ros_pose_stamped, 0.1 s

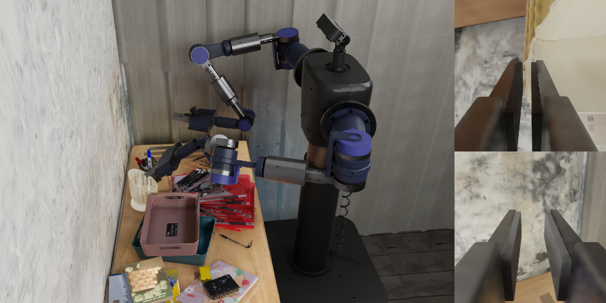R 525 -337 273, 94 -34 0, -34 -94 -8, 15. L 653 -116 137, 76 -21 -62, 27 96 0, 5. Camera 492 1497 1333, -9 -82 -56, -99 10 0
right_pose: {position: {x: 0.5252, y: -0.3373, z: 0.2725}, orientation: {x: 0.693, y: -0.149, z: 0.699, w: 0.094}}
right_gripper: {position: 0.0146}
left_pose: {position: {x: 0.6531, y: -0.1159, z: 0.1367}, orientation: {x: 0.121, y: 0.892, z: -0.058, w: 0.431}}
left_gripper: {position: 0.0051}

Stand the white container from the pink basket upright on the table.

right_pose: {position: {x: 0.5253, y: -0.3373, z: 0.2726}, orientation: {x: 0.693, y: -0.149, z: 0.700, w: 0.093}}
right_gripper: {position: 0.0129}
left_pose: {position: {x: 0.6536, y: -0.1165, z: 0.1327}, orientation: {x: 0.121, y: 0.892, z: -0.058, w: 0.431}}
left_gripper: {position: 0.0000}
